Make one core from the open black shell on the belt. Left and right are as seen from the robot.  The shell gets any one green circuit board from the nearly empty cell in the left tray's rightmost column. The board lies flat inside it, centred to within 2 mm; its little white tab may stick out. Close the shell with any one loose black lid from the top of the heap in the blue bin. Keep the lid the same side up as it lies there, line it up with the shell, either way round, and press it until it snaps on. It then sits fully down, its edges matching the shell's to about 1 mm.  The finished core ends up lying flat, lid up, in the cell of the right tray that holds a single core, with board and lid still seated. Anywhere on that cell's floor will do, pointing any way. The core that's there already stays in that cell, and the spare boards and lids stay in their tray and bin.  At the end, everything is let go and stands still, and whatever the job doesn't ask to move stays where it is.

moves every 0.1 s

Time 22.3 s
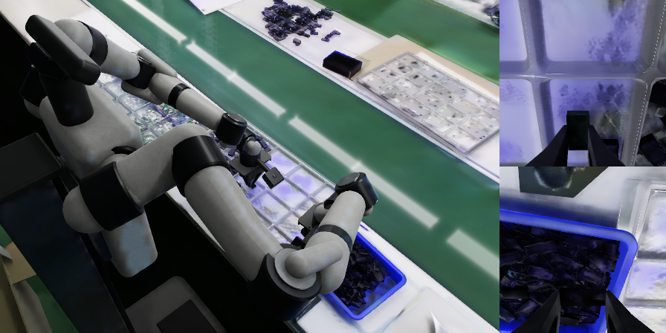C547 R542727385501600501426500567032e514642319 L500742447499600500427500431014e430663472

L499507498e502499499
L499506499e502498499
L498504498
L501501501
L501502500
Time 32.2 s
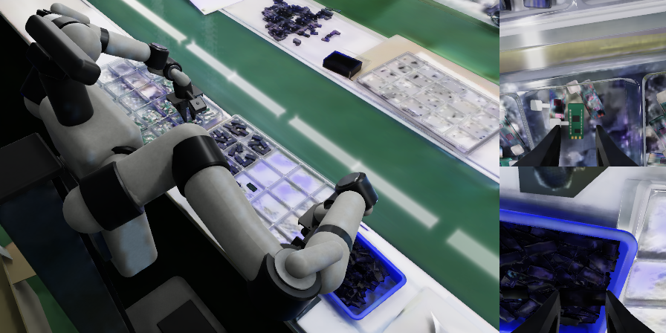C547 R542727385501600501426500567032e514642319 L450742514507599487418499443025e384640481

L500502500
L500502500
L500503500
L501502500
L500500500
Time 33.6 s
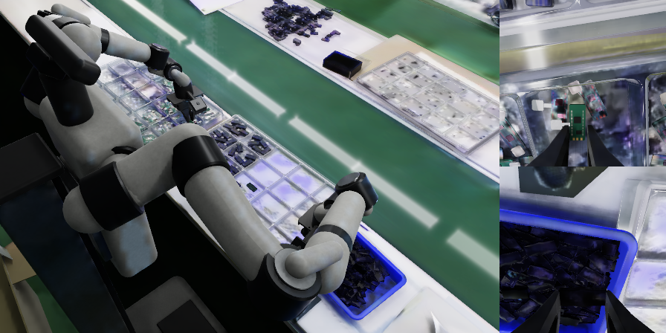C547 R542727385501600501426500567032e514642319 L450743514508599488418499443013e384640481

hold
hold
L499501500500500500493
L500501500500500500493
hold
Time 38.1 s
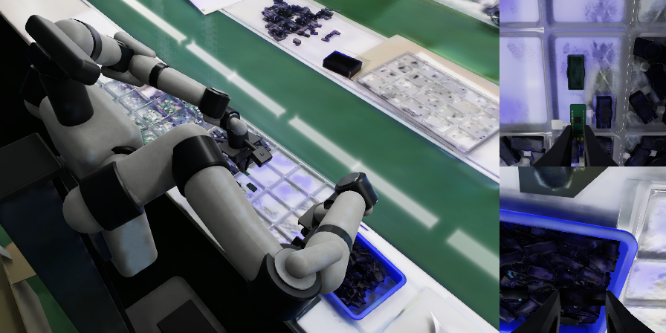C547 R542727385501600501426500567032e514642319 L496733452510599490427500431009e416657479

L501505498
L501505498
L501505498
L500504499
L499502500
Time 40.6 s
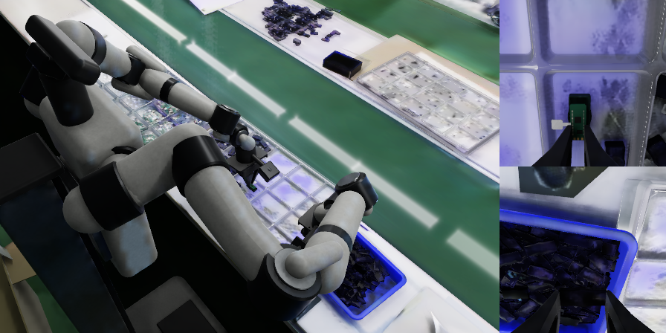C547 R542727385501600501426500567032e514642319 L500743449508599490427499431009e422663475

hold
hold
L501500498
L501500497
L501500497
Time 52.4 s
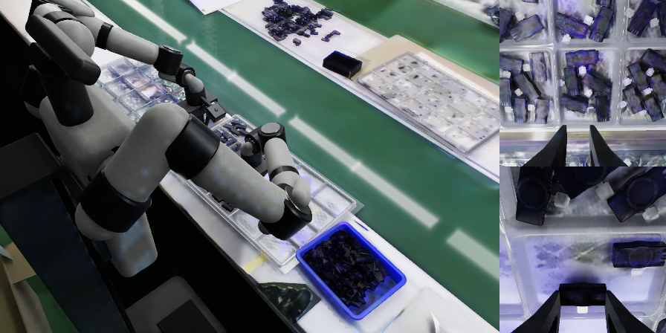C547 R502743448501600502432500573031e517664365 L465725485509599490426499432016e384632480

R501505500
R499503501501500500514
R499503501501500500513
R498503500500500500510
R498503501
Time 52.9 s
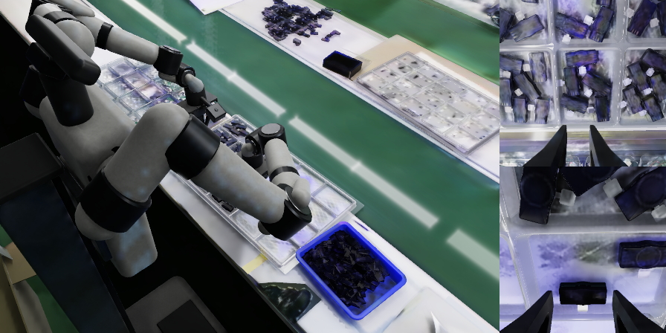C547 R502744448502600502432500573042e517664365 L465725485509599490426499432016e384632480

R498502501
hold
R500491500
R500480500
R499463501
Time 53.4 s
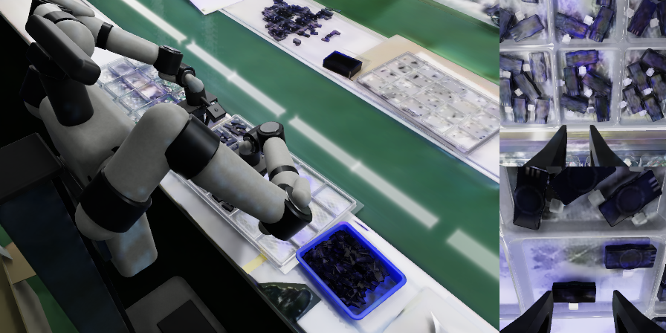C547 R500740448500600502431498573042e517663365 L465725485509599490426499432016e384632480

R504452500
R505467500
R506487501
R503499498
R502500497
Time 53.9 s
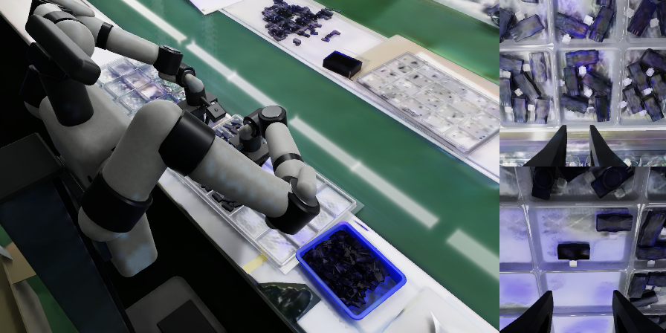C547 R501729449501600504431498572042e519657364 L465725485509599490426499432016e384632480

R502500498
R501500498
hold
hold
hold
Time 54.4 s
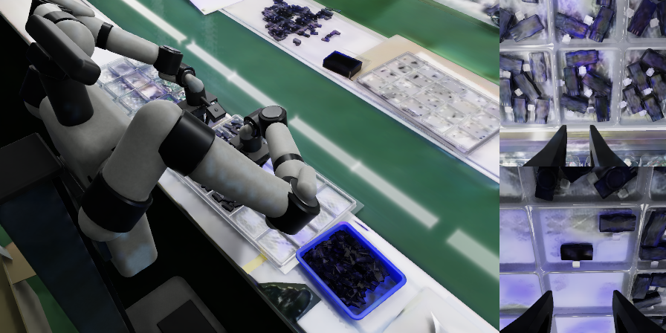C547 R501729449501600503431499573042e520657364 L465725485509599490426499432016e384632480

hold
hold
hold
hold
hold
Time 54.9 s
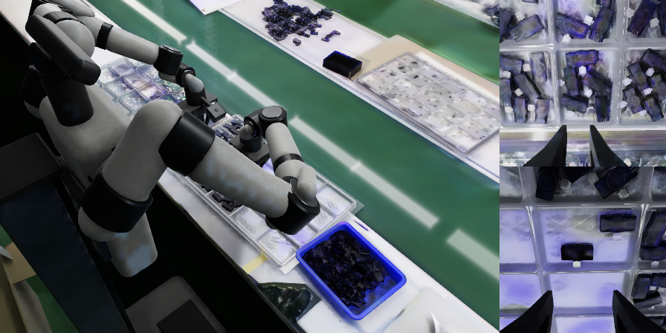C547 R501729449501600503432499573042e520657364 L465725485509599490426499432016e384632480

hold
hold
hold
hold
hold
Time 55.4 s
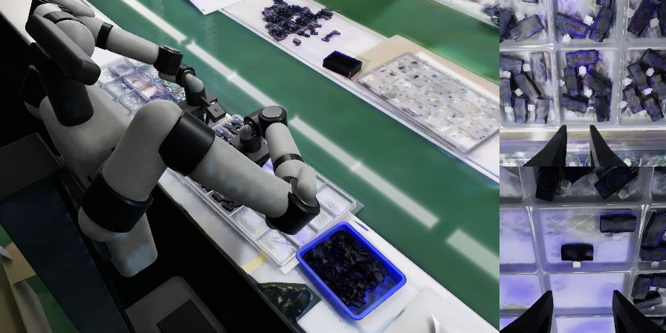C547 R501729449501600503432499573042e520657364 L465725485509599490426499432016e384632480

done
